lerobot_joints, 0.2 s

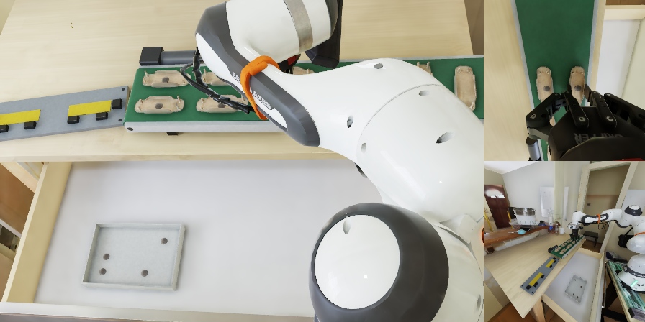R joints -93 60 87 -111 -62 101 -59, 534 -233 65, -4 1 -100, -95 31 4, 32. Camera -48 -193 848, 52 6 -85, -17 -97 -17
{"j1.pos": -92.6, "j2.pos": 59.9, "j3.pos": 87.3, "j4.pos": -110.5, "j5.pos": -61.6, "j6.pos": 100.5, "j7.pos": -58.7, "grip.pos": 37}

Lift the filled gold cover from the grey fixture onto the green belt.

{"j1.pos": -94.0, "j2.pos": 60.5, "j3.pos": 88.5, "j4.pos": -111.9, "j5.pos": -62.9, "j6.pos": 102.6, "j7.pos": -59.9, "grip.pos": 17}
